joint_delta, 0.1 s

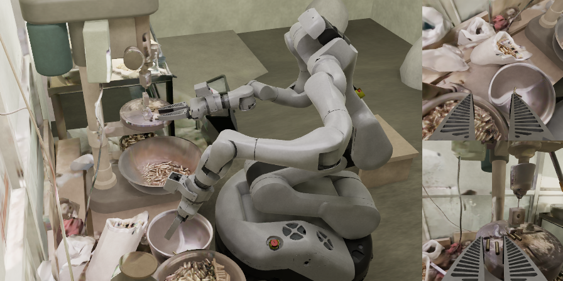R joints -71 -16 -23 -145 13 -38 -36, 545 -132 402, 98 -3 -19, -3 -100 0, 41. L joints 2 86 52 -110 -82 62 -4, 529 365 272, 39 -18 -91, -43 -91 -1, 78. Camera 532 1568 1433, -9 -82 -56, -99 11 0

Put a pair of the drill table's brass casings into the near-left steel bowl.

R502501501510502509504499 L500500500500500500500502
